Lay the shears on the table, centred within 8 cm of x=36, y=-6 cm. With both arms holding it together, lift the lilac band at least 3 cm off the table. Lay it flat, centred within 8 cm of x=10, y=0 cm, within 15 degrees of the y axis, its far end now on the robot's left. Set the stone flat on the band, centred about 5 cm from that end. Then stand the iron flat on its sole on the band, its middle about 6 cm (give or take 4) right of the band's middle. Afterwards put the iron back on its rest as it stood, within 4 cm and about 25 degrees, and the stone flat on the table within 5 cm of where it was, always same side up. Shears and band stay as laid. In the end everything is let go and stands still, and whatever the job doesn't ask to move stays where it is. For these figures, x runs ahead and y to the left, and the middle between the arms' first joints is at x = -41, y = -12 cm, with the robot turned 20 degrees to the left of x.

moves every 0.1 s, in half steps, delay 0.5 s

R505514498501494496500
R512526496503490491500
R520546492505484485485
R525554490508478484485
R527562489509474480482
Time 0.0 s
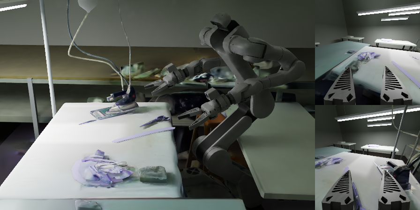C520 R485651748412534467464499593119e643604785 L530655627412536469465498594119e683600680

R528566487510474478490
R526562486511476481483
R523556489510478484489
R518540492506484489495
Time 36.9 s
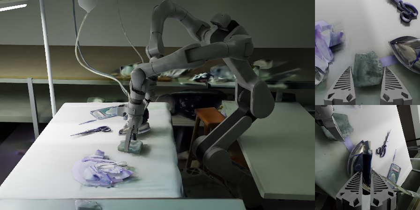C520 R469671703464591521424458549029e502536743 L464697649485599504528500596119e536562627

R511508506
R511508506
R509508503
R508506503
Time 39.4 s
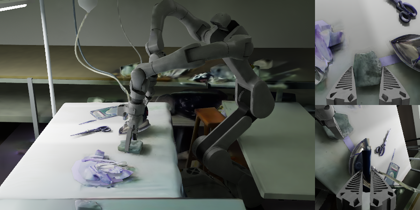C520 R469663706466591523423459549027e504531746 L465695649486599504528500596106e537561627

R474488561497512503490 L524478456500494500490
R474490567499512504490 L532486448500494500490
R478490537499506504490 L519492466
R479492535497506503490 L515492465501496503490
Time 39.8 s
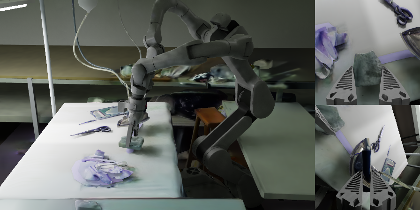C520 R467658716468591526426459554027e505526753 L466688647485599504527500596106e540557623

R476492549497510503490 L522494457501494503490
R471490568499512502490 L530494445499492502490
R476490536499508504490 L515494463
R480492537499508504490 L514494462
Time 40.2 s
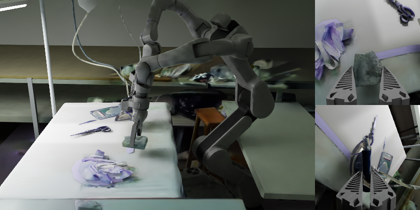C520 R464657729469591528430459559027e504524762 L472686639486599504524500597106e545554616

R477492553499510502490 L518494456499496502490
R471492568499510502490 L526496446500492500490
R478490537499506504490e499510544 L515494465
R478490537499508504490e498514546 L515496463499496502490
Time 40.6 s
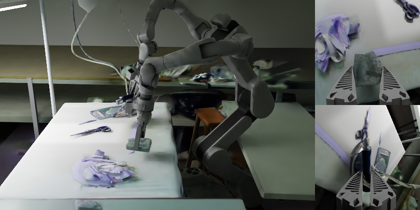C520 R461657739471591530435459563027e505523770 L477686632486599504521499598106e551553610

R477494551497510501490 L520496456499496502490
R474496571499512502490 L525498443500494500490
R477492541499508504490 L513494464
R476490536499506504490e502516541 L514496462500494500490
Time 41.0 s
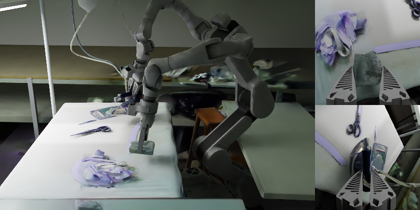C520 R457657751473591532439459567027e505524777 L481686623485599503517500598106e556553606

R473490552499510504490e504522553 L516496450499494502490
R468492571501512504490 L521498437499494502490
R476492542499508502490 L513496464
R475492540499508504490 L510498461500494500490
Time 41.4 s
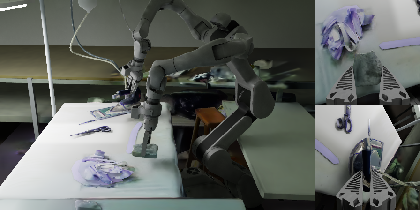C520 R455657762476591533443459572027e505526786 L486686616486599502515500599106e561553602

R473494550499510504490e509526546 L512498449500494500490
R469494569501510504490e510536555 L516500433500492500490
R475510546499508504490 L514500433500490500490
R487528523 L514500426499490502490
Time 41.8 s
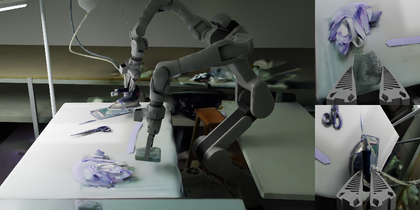C520 R452657773478591535448459575027e506530795 L489686607485599502512500599106e565553599

R491528512 L512498438499492502490
R488520504e492532510 L510508442500492500490
R486516497e491530507 L506518441500494500490
R484514496 L505534457
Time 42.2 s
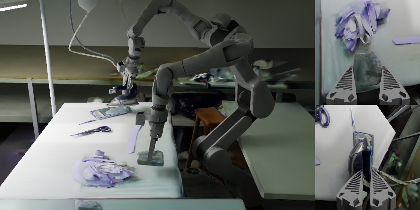C520 R449658783479591536453459578027e507534801 L492687596485599502507500600106e568553597

R484512498 L498540487
R476508491 L496532501
R472508488 L497522497
R472510488 L497516497
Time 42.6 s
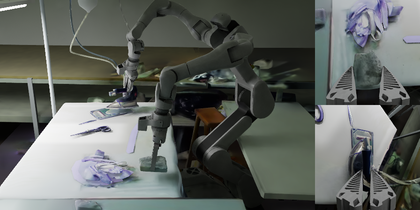C520 R448664784480591535454460579027e506539803 L495689584485599500503500600106e569555596

R473512486e483522483 L497514497
R484508490500502500534e486520491 L496506499499498502515
R495506496500502500534 L496500499499498502515
R500502500500500500531 L496498499499500502514
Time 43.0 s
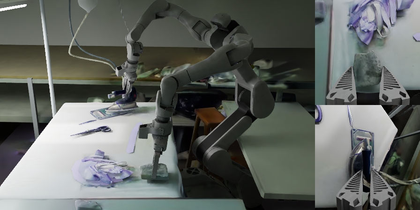C520 R446666784479591536454459579027e505541802 L495695582485599501502500600106e568558596

R501502496498500499507
R502502494
R502502494
R502502494
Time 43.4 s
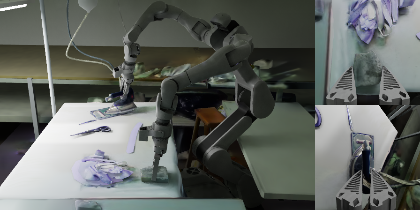C520 R442667782479591536455458579053e503544801 L495697582485599500502500600117e567559596

R501502496
hold
R503486491 L500480500
R504468484 L500460500
R505442474 L501432498
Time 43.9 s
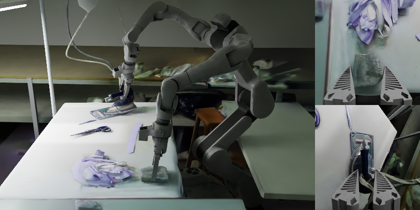C520 R442667782479591536455458579059e503544801 L495697582485599500502500600119e568559596

R505424468 L500412500
R501424468 L497412501
R499432474 L499422502
R497460486e507464479 L500456506
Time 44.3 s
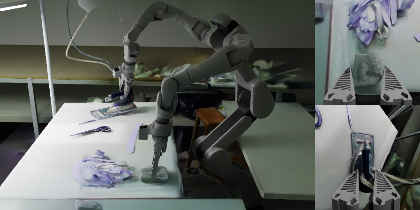C520 R443665781480591535455459579059e503542800 L495693582484599500502500600119e569556596

R493480495e504478484 L500482506
R494492500 L504498508
R496496501 L504500508
R496496501 L504500506
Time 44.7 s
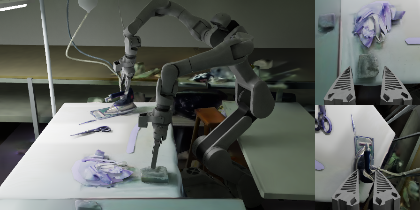C520 R445653775480591535454459579059e504536797 L495678581484599499502501600119e572551596

R496496501 L502500505
hold
hold
hold
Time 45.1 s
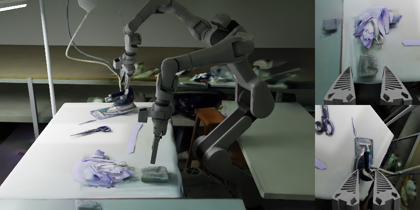C520 R445651774479591536454459579059e505533796 L494675581484599499502501600119e574549596

hold
hold
hold
hold
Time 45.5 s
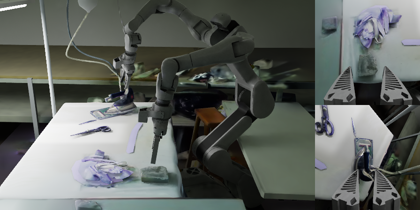C520 R445650774479591536454459579059e505533796 L495675582484599500502501600119e574549596

hold
hold
hold
hold
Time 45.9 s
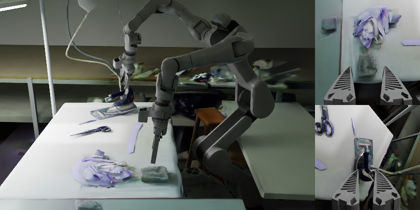C520 R444650774479591536454459579059e505533796 L495675582484599500502501600119e573549596

hold
hold
hold
hold
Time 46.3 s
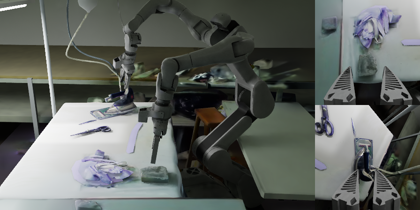C520 R444650774479591536454459579059e505533796 L495675582484599500502500600119e573549596

done
